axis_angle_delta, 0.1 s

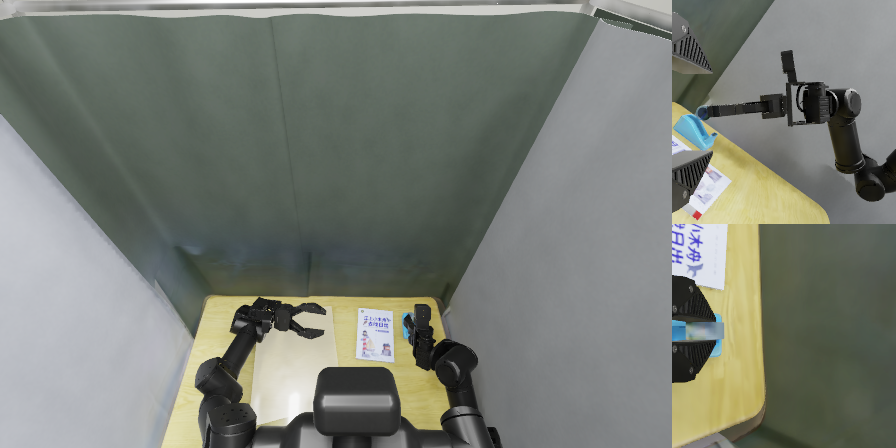R 462 -257 90, 74 -4 -68, -5 -100 0, 17. L 406 80 177, -11 -99 -6, -60 11 -79, 70. Camera -64 20 1174, 69 2 -72, 1 -100 -1

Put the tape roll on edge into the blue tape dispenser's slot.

right position: 0.1 -0.4 0.0; rotation: -0.24 0.39 -0.89 0.4; gripper: 0.2
left position: 0.0 0.0 0.0; rotation: 0.11 0.22 -0.97 0.1; gripper: 7.0
